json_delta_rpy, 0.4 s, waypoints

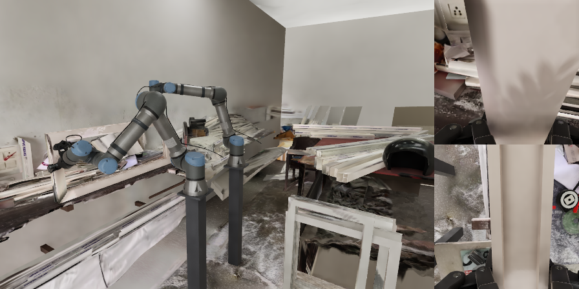R 538 22 354, 0 0 -100, 100 -6 0, 47. L 582 771 188, 87 -4 -49, -5 -100 0, 52. Camera -769 1497 600, 45 -87 -21, -89 -46 0

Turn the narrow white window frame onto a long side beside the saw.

{"right": {"position": {"x": -0.8, "y": 1.1, "z": -0.6}, "rotation": {"roll": 0.4, "pitch": -0.2, "yaw": 0.0}, "grip": 0.07}, "left": {"position": {"x": 0.8, "y": -0.2, "z": -3.9}, "rotation": {"roll": -0.2, "pitch": -0.1, "yaw": -0.1}, "grip": 0.13}}
